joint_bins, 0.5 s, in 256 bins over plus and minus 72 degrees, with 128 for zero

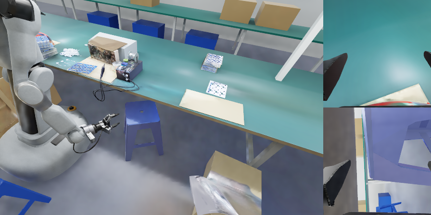R joints -89 83 58 35 101 -17 -71, 119 -527 -244, 87 -48 -8, -6 7 -100, 98. L joints 94 -10 -67 -100 -68 35 23, 541 455 218, 77 -30 -56, -36 -93 1, 98. Camera -459 -1032 590, 69 22 -69, 37 -92 8

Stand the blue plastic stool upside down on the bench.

131 126 129 131 129 128 136 255 128 128 128 128 128 128 128 255
